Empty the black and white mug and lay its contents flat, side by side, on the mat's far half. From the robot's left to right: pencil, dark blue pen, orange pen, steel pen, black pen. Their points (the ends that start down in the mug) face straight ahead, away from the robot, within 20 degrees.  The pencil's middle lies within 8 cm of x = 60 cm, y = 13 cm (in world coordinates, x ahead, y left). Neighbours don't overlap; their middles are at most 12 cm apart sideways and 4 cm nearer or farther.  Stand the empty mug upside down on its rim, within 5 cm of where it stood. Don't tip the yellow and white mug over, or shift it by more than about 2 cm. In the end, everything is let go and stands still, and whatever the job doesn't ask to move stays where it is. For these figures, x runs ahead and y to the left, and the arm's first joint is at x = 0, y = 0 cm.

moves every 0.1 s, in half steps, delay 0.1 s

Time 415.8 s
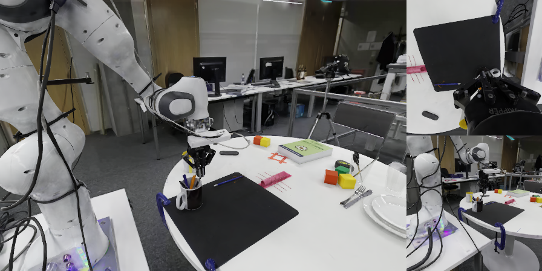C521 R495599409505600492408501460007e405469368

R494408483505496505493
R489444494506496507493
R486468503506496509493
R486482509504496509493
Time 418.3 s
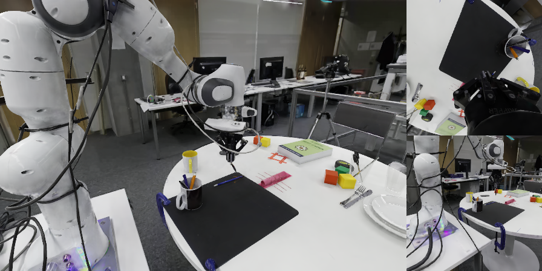C521 R526595424499600499416500554007e433475373

R637620579502592498493
R598608557502566498494
R563598536499544496494
R525582511497524495494
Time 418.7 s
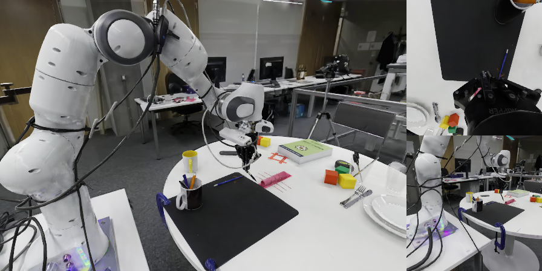C521 R541611434497600502446497584007e453487378

R497568495497514495493
R476560483496508493494
R462560475498506492494
R455570473498504492493
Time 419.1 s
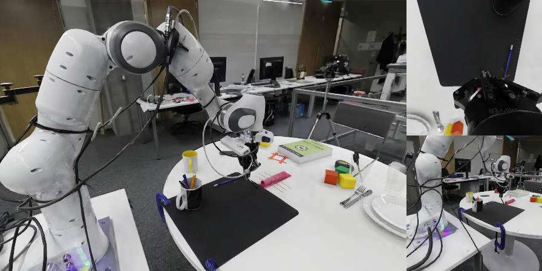C521 R541619434497600502452497587007e457491380

R451586470497502495493
R455602473497502495493
R465610479497502495493
R476604485
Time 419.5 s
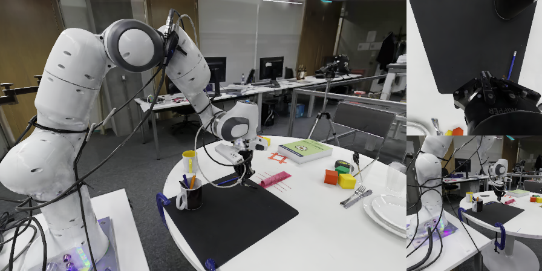C521 R536627431498600502452497588007e457491380

R490594490
R499572494499504496493
R503552497499504494493
R506536499499504494493
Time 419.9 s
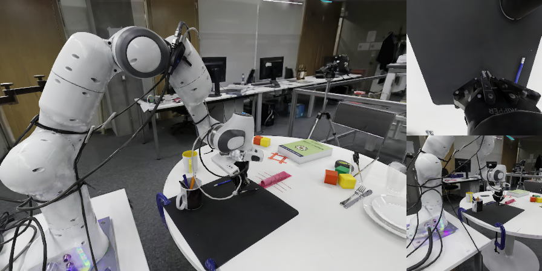C521 R533637430497600501452498587007e460494382

R508528498499504494493
R506524501499502494517
R506522501499502494517
R506522501499502496516
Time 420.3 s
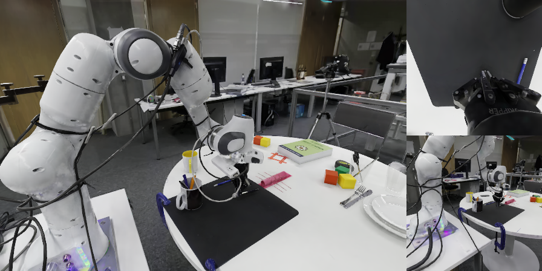C521 R533638429498600501452498588013e461495382

R503520503499502496507
R501512504
R503504503
hold
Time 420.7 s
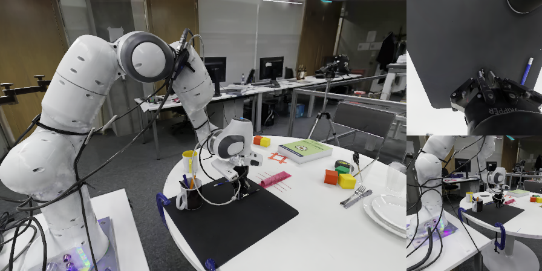C521 R533641429500600501453499588024e462496382

R502494502
R502496500
hold
hold
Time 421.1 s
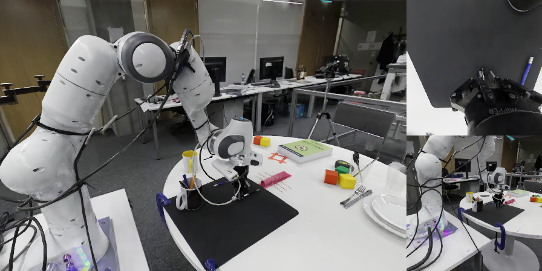C521 R534641430500600501453499588024e462496382

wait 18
R498482500
R500466500
R502424502500500502506
R505390505500500502506
R484366503503510505500
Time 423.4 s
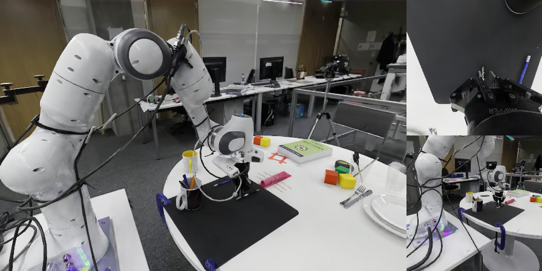C521 R535636429501600499453501588029e459494382

R462356504506520509500
R416376491508540517500
R375398479507558523500
R342422468504572528500
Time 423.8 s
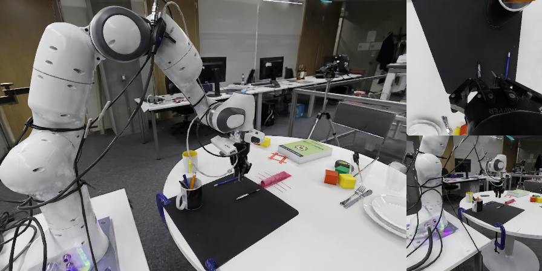C521 R531615429496600500464499593031e448484379

R324434462502580530500
R326440461500580529500
R335444463498576527500
R371454472496560521500
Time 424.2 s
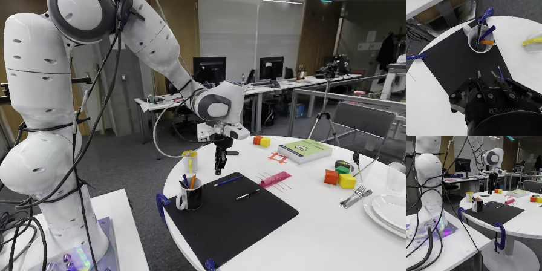C521 R508605424481598503501497600031e433475374

R404466480497546515500
R443480492500530508500
R469492500503518503500
R485498507505510503500
